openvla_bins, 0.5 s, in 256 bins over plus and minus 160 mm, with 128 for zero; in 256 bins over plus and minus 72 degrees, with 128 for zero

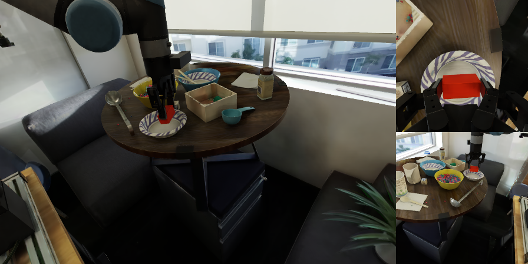R -93 -68 584, 8 85 52, -25 53 -81, 58. Camera 361, -11 -79 -60

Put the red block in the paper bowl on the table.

129 136 134 128 128 128 143
